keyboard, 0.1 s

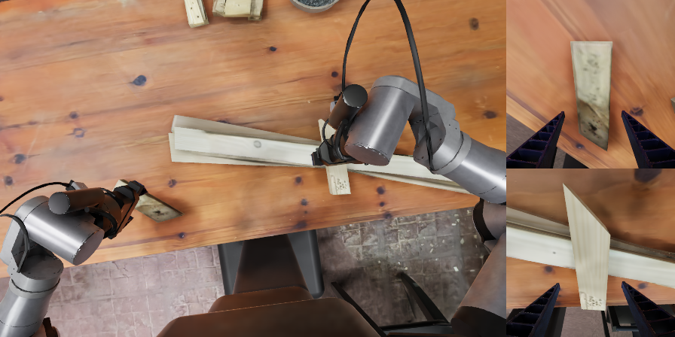R 190 702 0, 2 99 -15, 99 0 14, 83. L -321 735 -115, -1 100 1, 50 -1 87, 78. Camera 791, -3 100 -3, 100 3 0

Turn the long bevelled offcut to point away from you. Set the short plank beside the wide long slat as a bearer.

R> x1 L> a1 x1
